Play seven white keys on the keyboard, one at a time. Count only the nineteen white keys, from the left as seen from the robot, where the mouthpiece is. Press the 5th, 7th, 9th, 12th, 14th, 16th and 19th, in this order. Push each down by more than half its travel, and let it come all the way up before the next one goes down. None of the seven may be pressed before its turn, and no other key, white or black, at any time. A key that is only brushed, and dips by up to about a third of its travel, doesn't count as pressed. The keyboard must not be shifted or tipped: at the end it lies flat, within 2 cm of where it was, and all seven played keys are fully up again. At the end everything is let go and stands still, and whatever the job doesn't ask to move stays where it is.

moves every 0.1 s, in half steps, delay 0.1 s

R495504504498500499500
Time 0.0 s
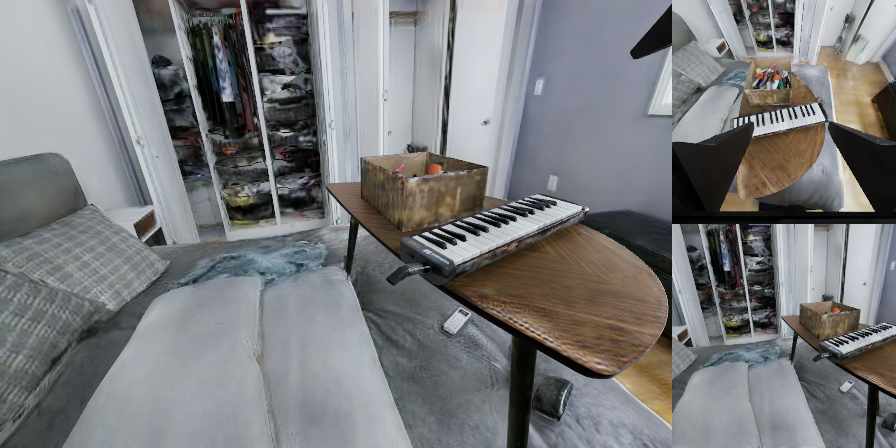C525 R590497337476563574596502529087

R484518513492496497500
R467534526482492494500
R450554536474490491500
R435572540468488490500
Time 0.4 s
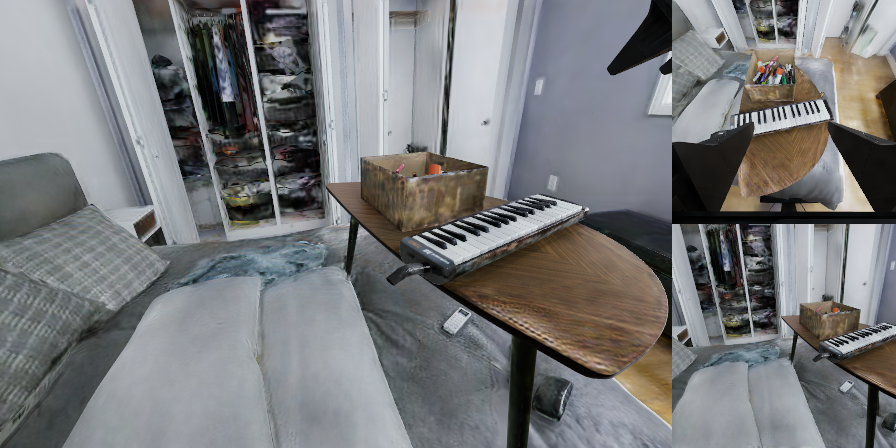C525 R584504341475572565594502533086

R429584538466486486500
R422598533463486483500
R421606528463486483500
R426608518466486483500
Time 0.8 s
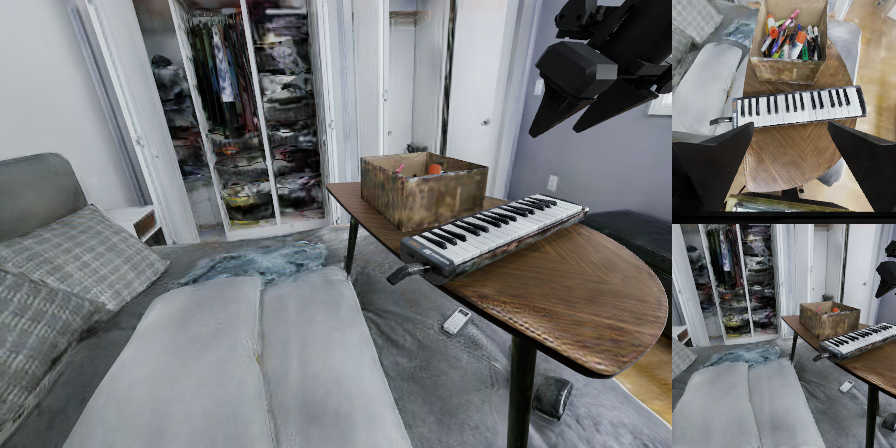C525 R571520347478586545591502541086

R433602508470488484500
R444590502474490484500
R458572500479492488500
R476542500489494492500
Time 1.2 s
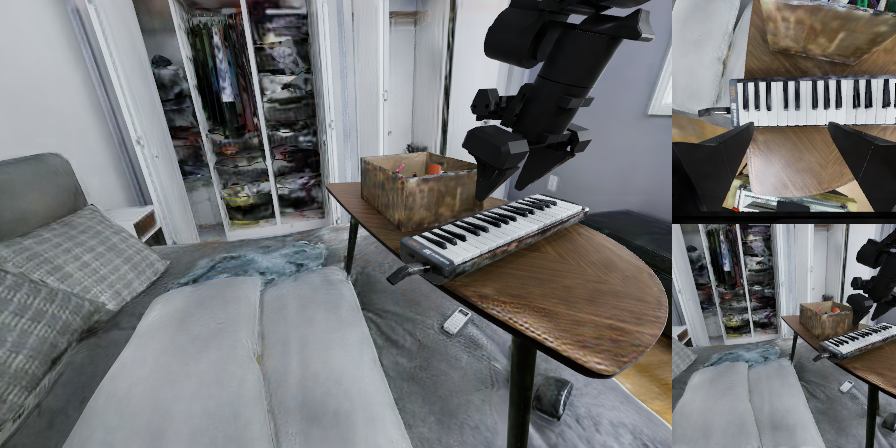C525 R559541348485596524588502548086

R488516499
hold
hold
hold
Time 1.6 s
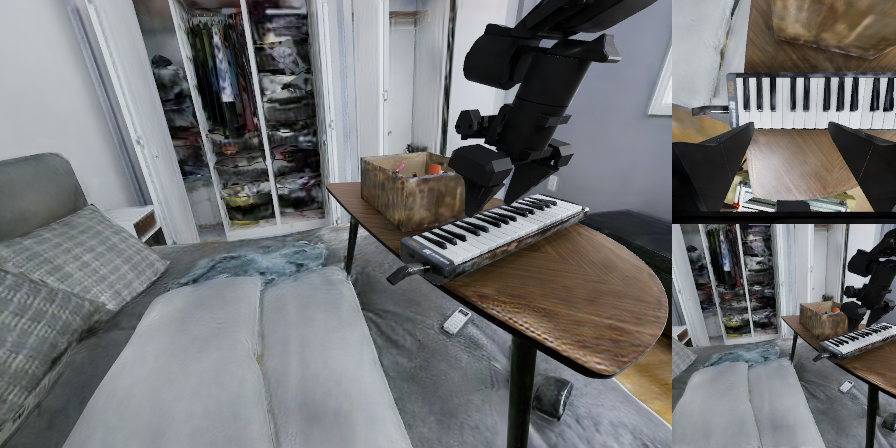C525 R557545347487597521587501549086

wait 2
R500508500502500501460
R500518500500500500460
R500524500500500500460
R498522499500500500460
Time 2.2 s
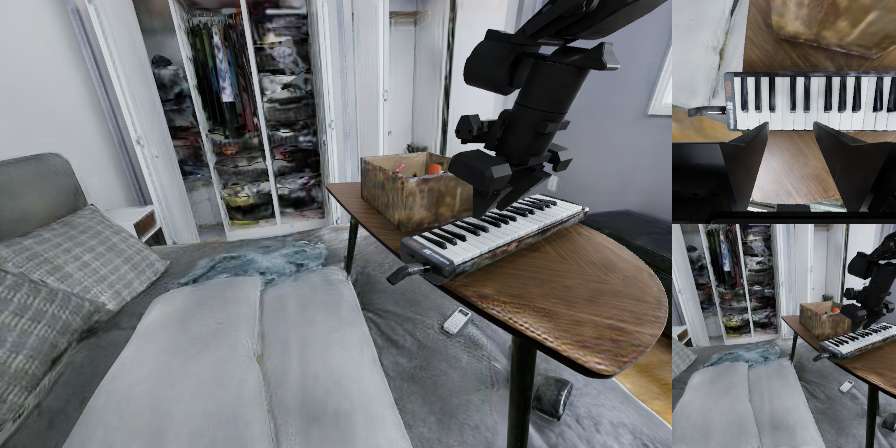C525 R557547347487597521587501549030

R498524499500500500471
R498520499500500500483
R498524499
R498524499
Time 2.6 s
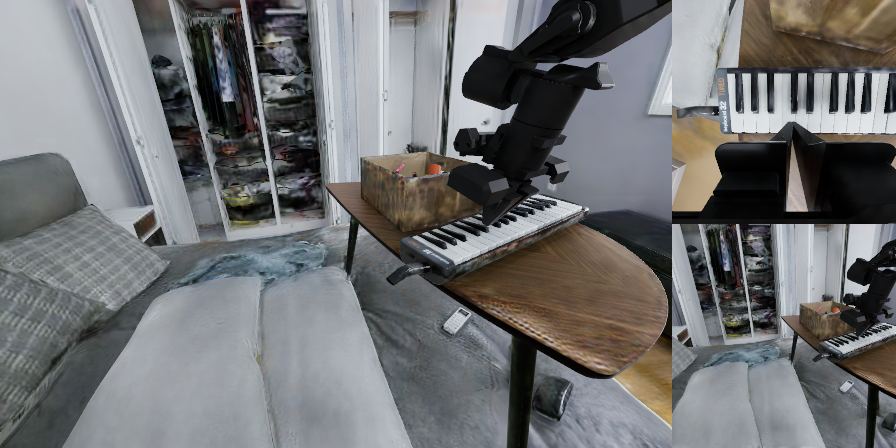C525 R557552347487597521587501549000

R498522499
R500520500
R502524501
R500528500
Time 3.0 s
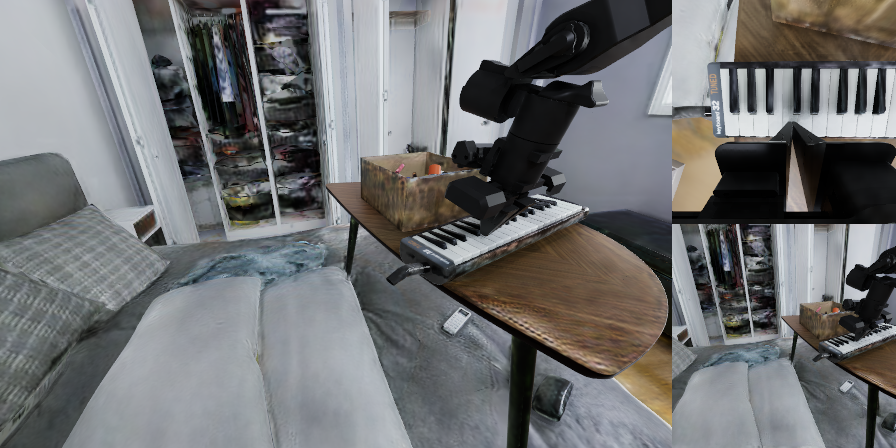C525 R556555347487597521587501549000

R500522500
R500512497
R502510497
R501494498
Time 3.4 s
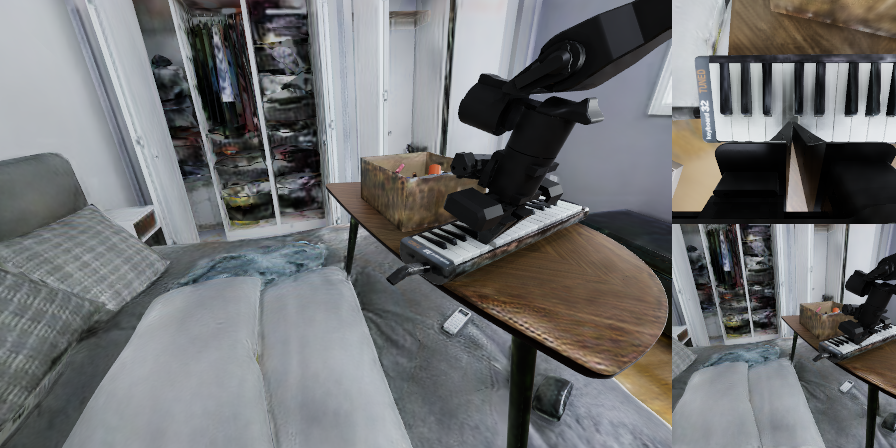C525 R557559347487597521587501549000

R501478498
R500474500
R505478503
R513484509
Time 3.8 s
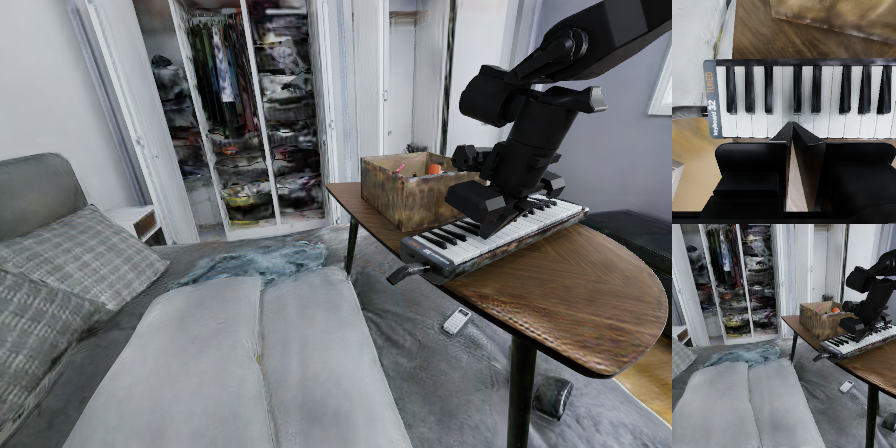C525 R557555347487597521587501549000

R521492512
R527498514
R527498514
R522500511
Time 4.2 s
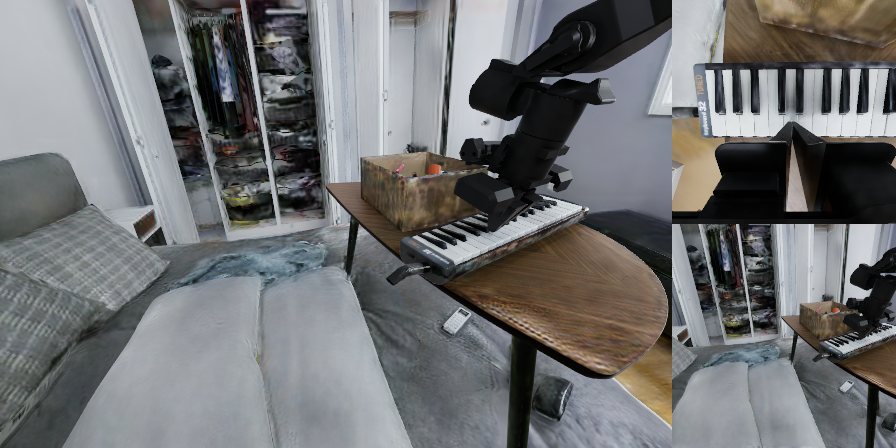C525 R561554350487597521587501549000

R517504510
R516510509
R509520504
R502528501
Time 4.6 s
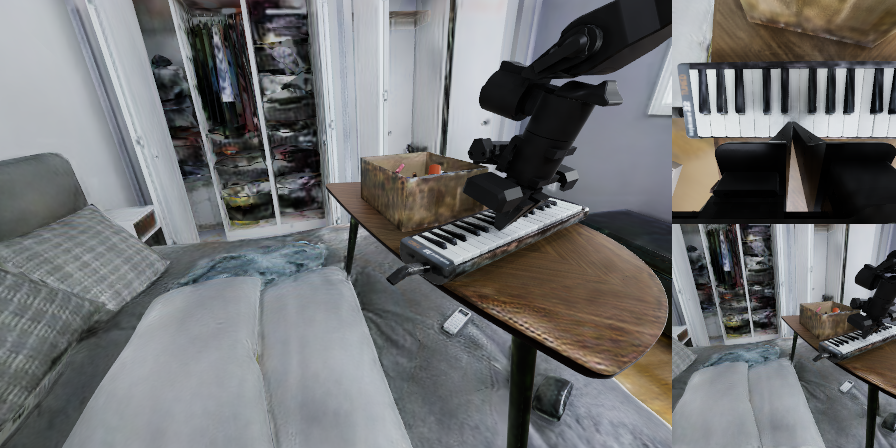C525 R565556352487597521587501549000

R498522499
R498514499
R500506500
R501494498
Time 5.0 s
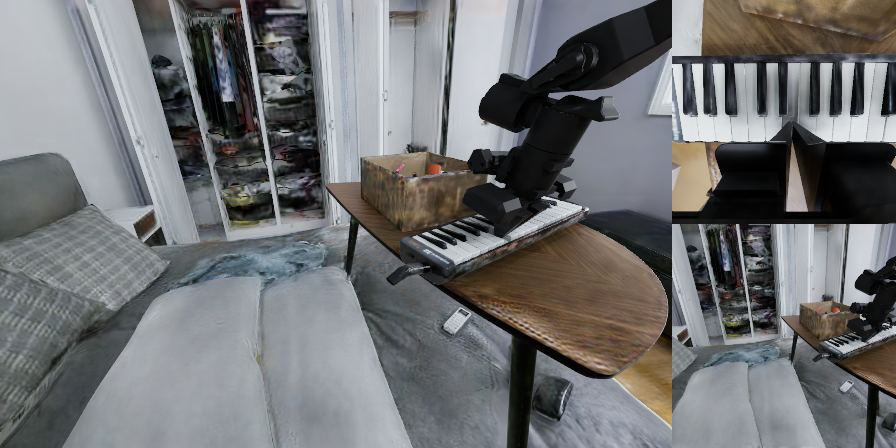C525 R565559352487597521587501549000

R501480498
R500476500
R507478505
R514482508
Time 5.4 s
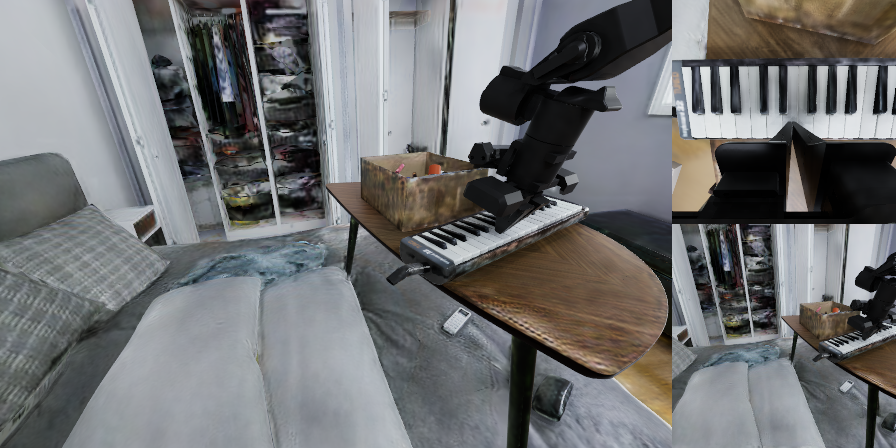C525 R565555352487597521587501549000

R521490512
R524496515
R527500514
R522500513
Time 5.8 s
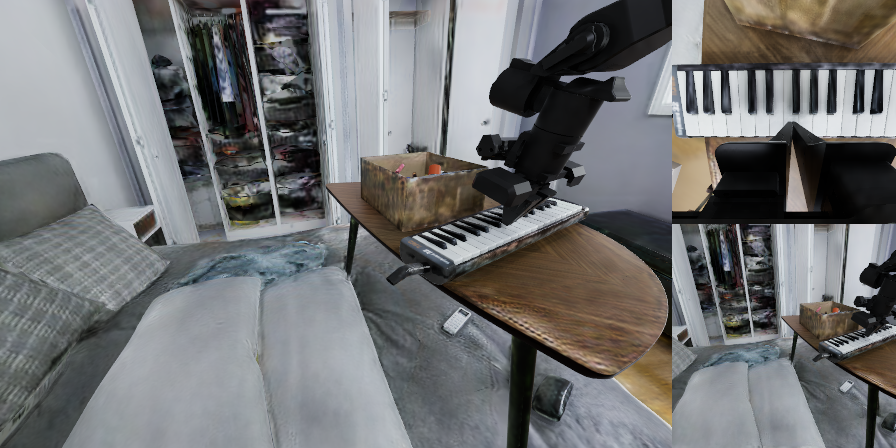C525 R569554355487597521587501549000

R516506509
R516510509
R511520505
R503528502
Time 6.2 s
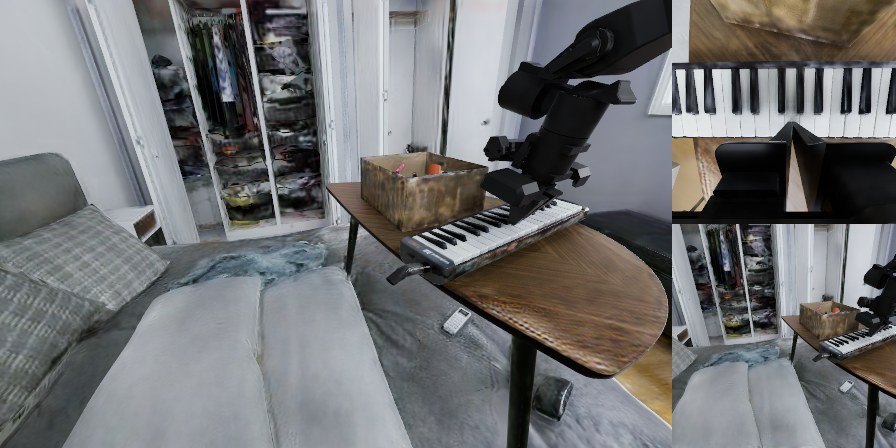C525 R573556357487597521587501549000

R498522499
R498514499
R498508499
R500494497
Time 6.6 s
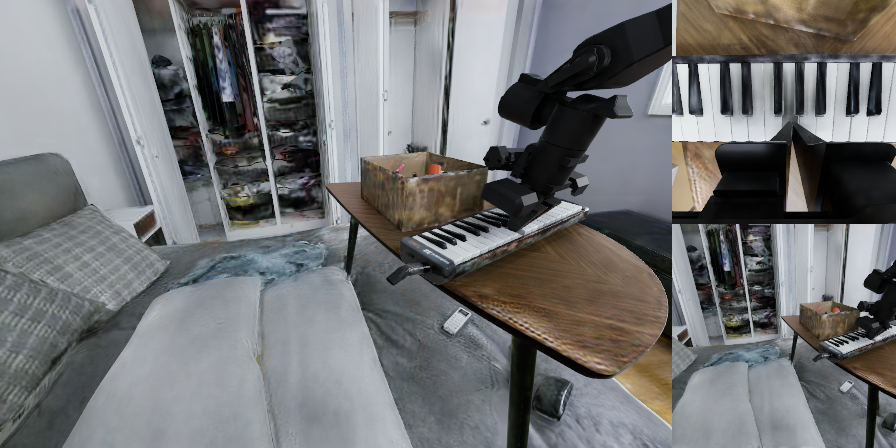C525 R573559357487597521587501549000

R501480498
R500476500
R507478505
R516484509
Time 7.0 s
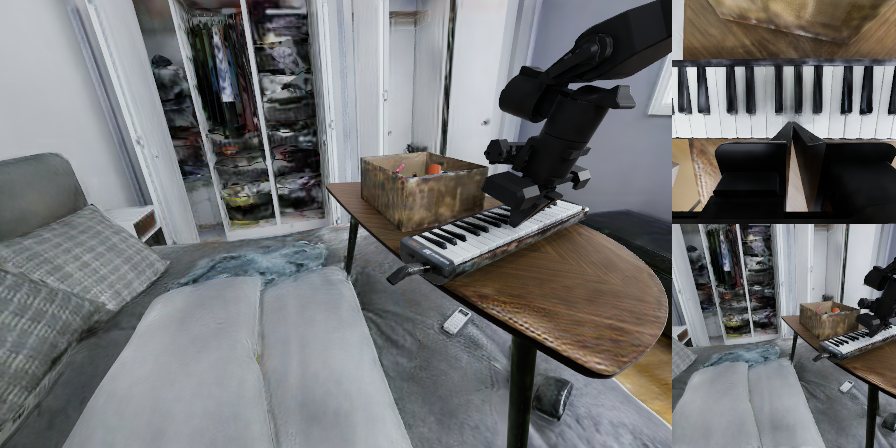C525 R573556357487597521587501549000

R522490513
R525496513
R525498513
R527502514
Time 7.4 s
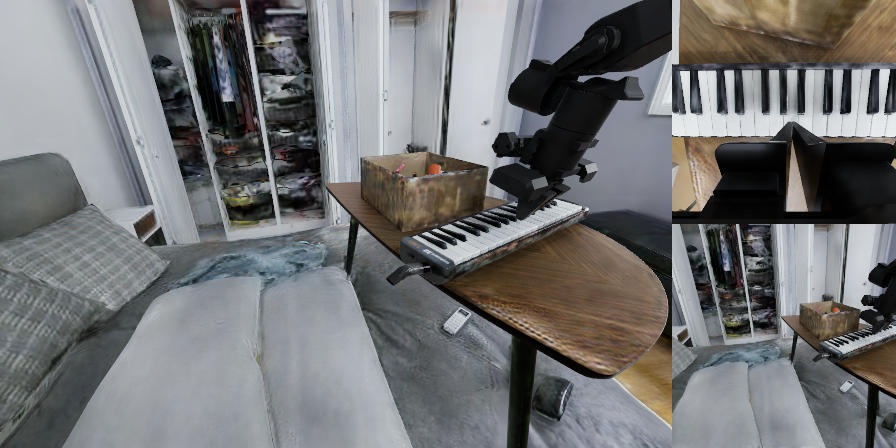C525 R577554359487597521587502549000

R526502516
R524500515
R522500513
R519504511
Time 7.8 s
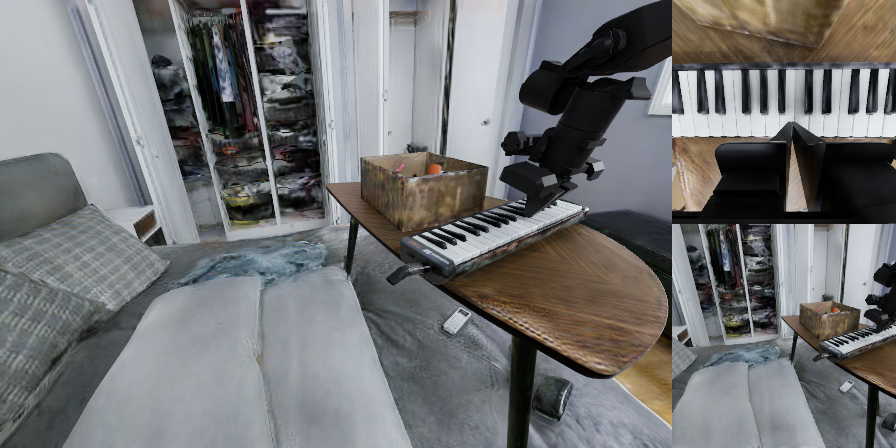C525 R583554363486597521587502549000

R516510509
R509508504
R503512502
R499516502
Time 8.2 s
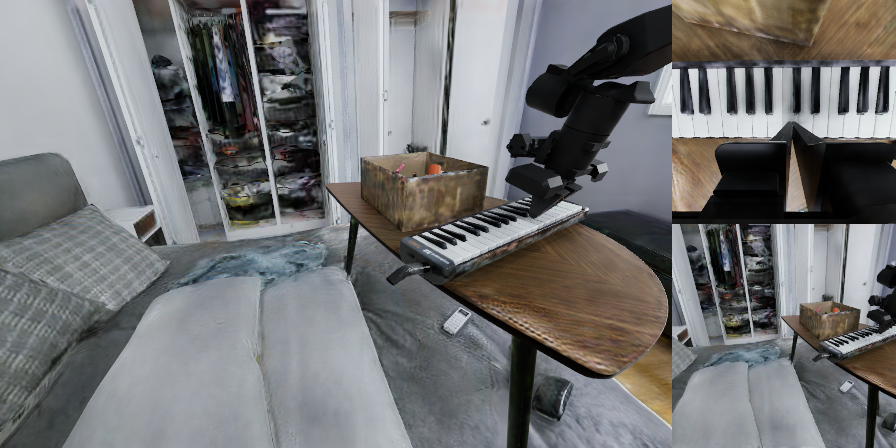C525 R585556364486597521587502549000

R500518500
R500514500
R500510500
R498508499
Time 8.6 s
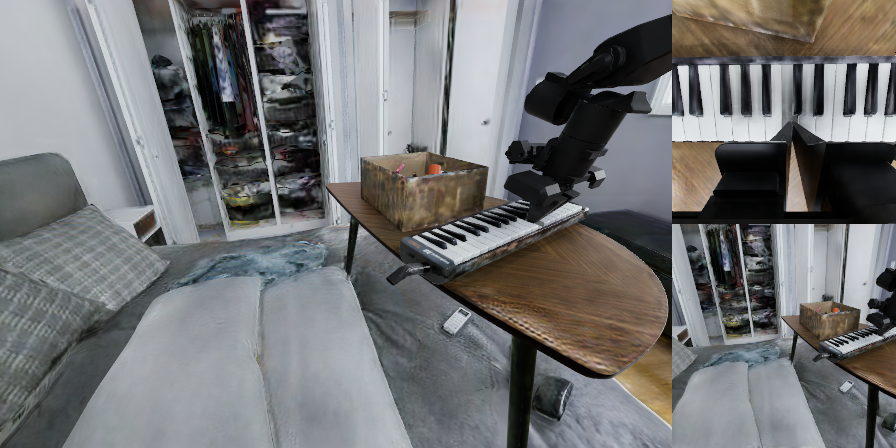C525 R585558364486597521587502549000

R501508498
R501494498
R501480498
R498472499
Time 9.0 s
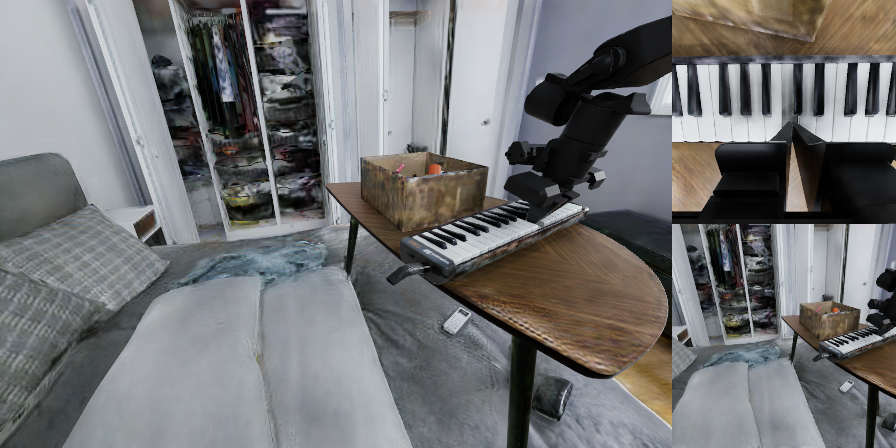C525 R585558364486597521587502549000

R500472500
R500484500
R497496500
hold
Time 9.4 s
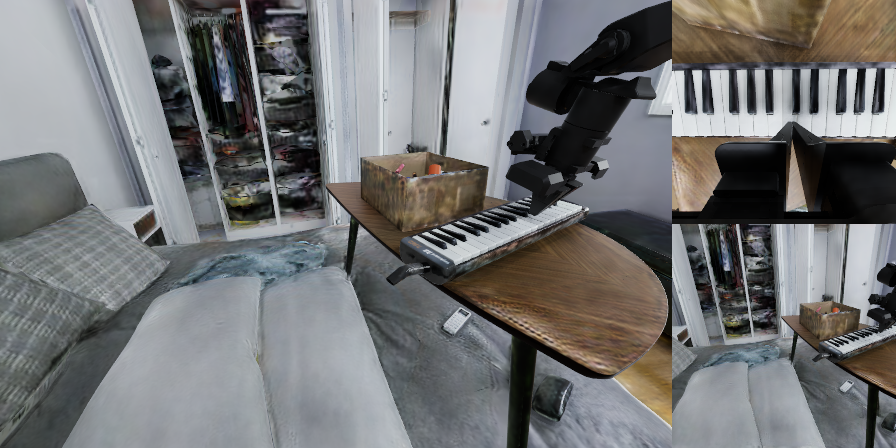C525 R585554364486597521587502549000

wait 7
R513498506
R522498511
R527498514
R526498516
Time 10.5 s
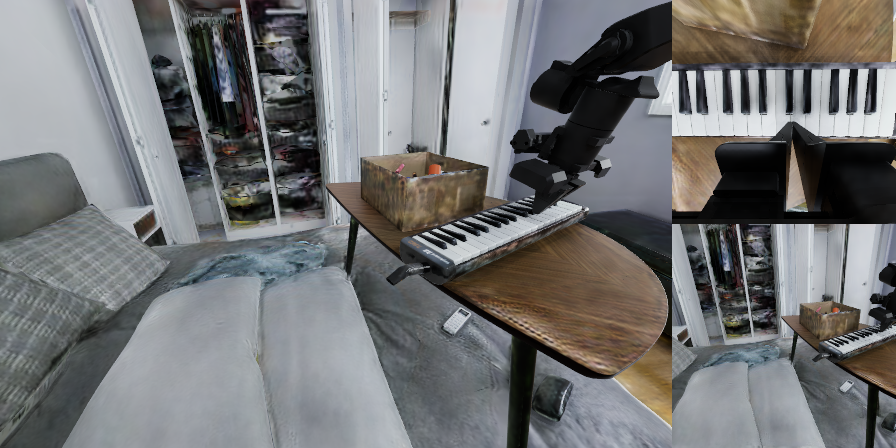C525 R589554365486597521587502548000

R524500515
R521504512
R520512509
R511520508
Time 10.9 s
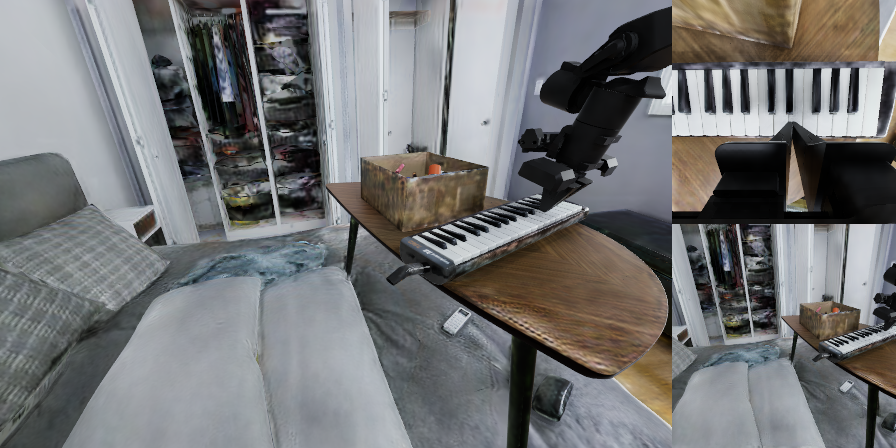C525 R593555368486597521587502549000

R505526503
R498522499
R498512499
R500508500
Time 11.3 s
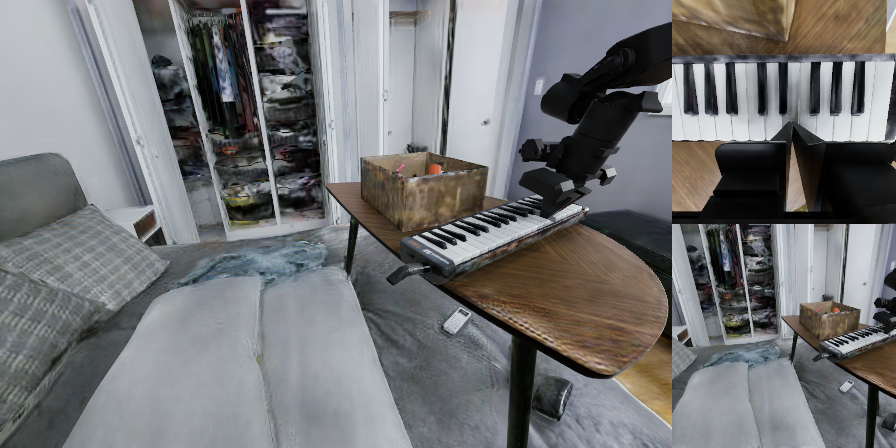C525 R594558368486597521587502549000

R500496500
R498482499
R500476500
R507478505
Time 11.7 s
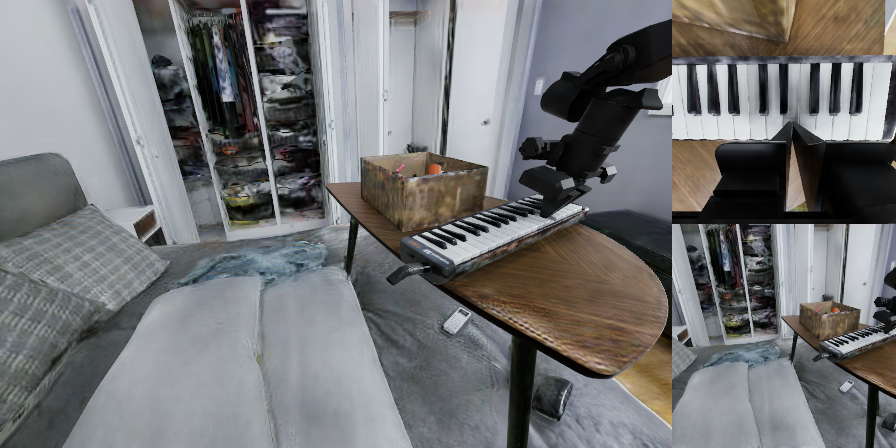C525 R593557368486597520587502549000

R516482509
R522490513
R524496515
R524502515
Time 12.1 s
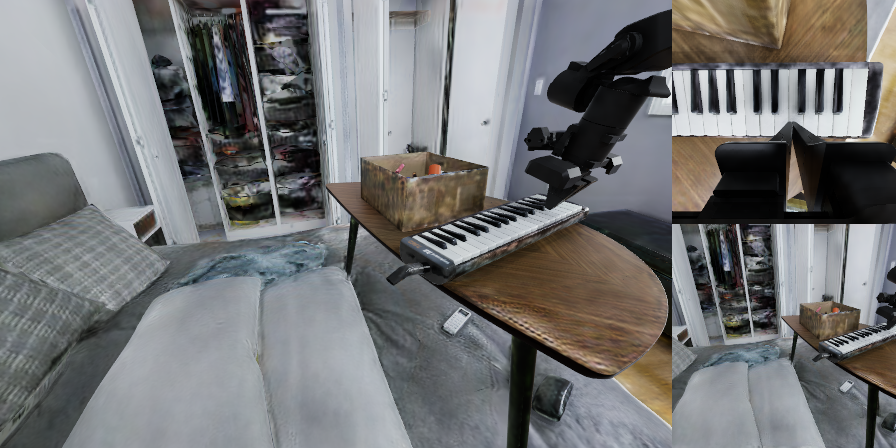C525 R596554370486597521587502549000

R520498514
R519504511
R517510510
R508520506
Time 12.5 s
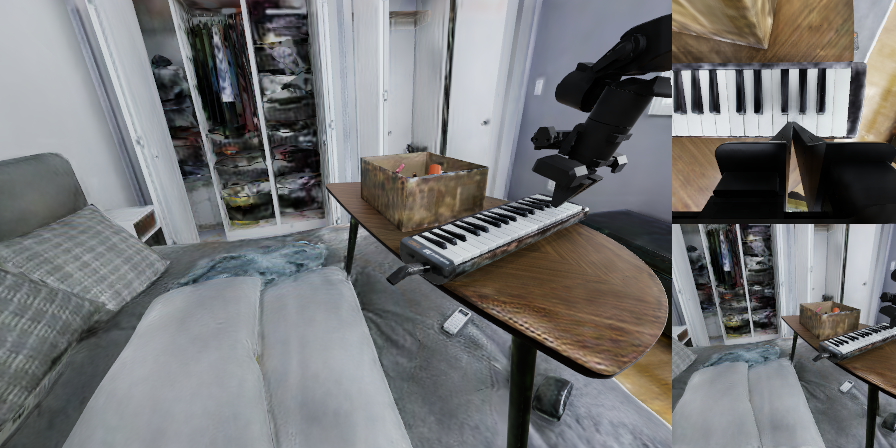C525 R601555373486597520587503549000

R500526503
R498522499
R498514499
R500508500
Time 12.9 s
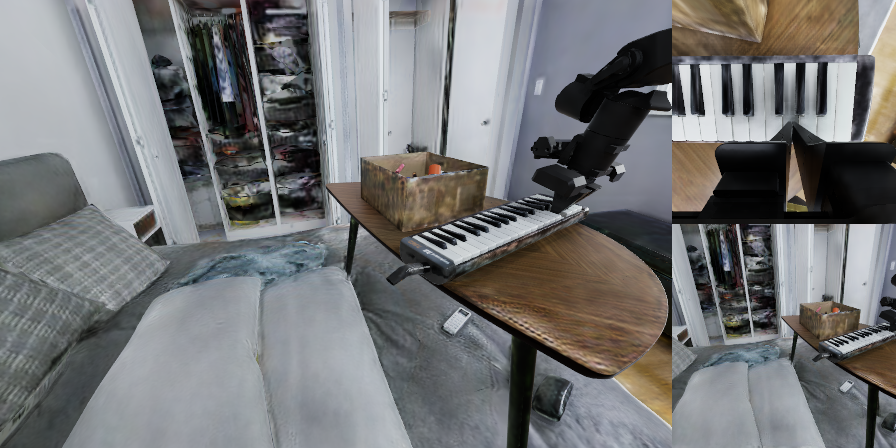C525 R602558373486597521587502549000

R501496498
R498480499
R500476500
R507480505
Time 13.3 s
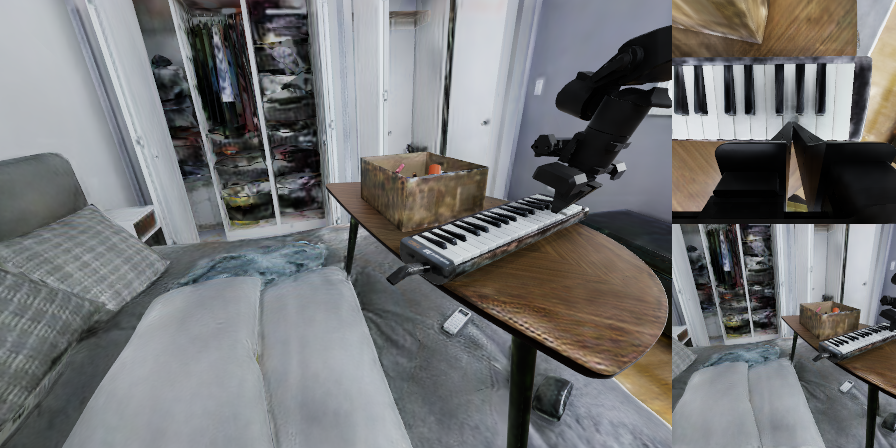C525 R602557373486597520587503549000

R514482508
R521492512
R526498516
R526498516
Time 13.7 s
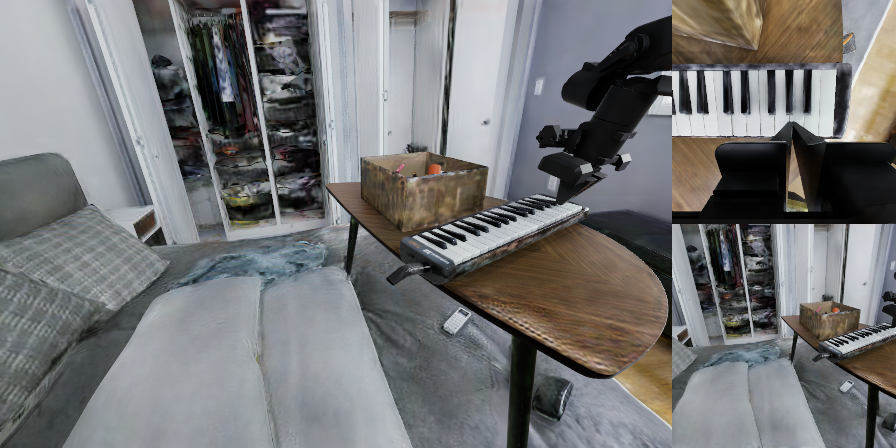C525 R605554375485597521587503549000

R527500514
R524500515
R526500516
R527500514
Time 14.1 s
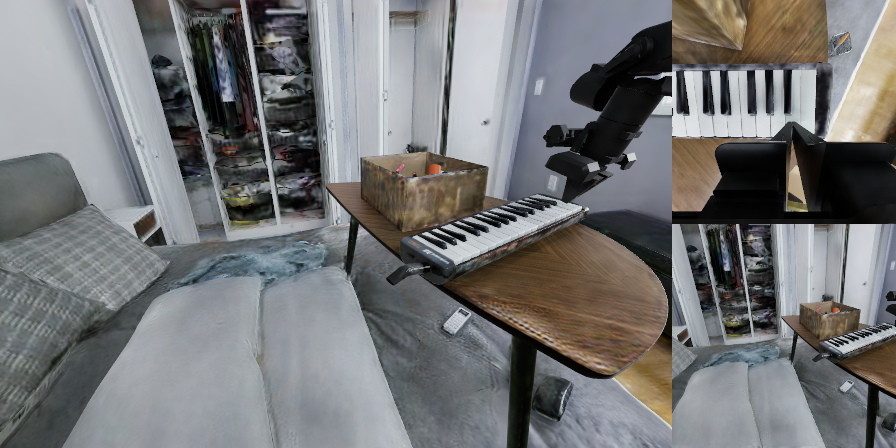C525 R610554378485597521587503549000

R521504512
R516510512
R508510506
R503512502
